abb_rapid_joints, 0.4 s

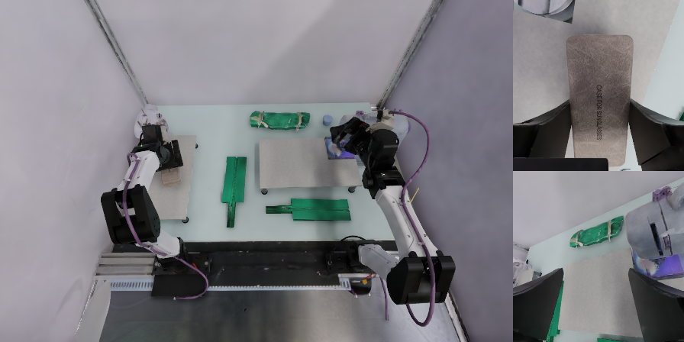R joints 1 59 49 -2 -6 31, 364 -259 282, 97 13 -21, 0 -86 -51, 87. L joints 10 89 63 -32 -3 -3, 353 378 113, 52 14 -84, 25 -97 -1, 67. Camera -183 19 958, 51 2 -86, 0 -100 -2
T_ROB_R: MoveAbsJ [0.9,59.3,48.8,-2.0,-6.0,30.7], vmax, fine, tool0;
T_ROB_R: g_MoveTo 86.8;
T_ROB_L: MoveAbsJ [9.7,88.5,63.0,-32.2,-3.2,-3.0], vmax, fine, tool0;
T_ROB_L: g_MoveTo 67.2;

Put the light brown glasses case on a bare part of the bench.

T_ROB_L: MoveAbsJ [2.6,98.1,75.7,-35.0,-7.4,-9.8], vmax, fine, tool0;
T_ROB_L: g_MoveTo 55.2;
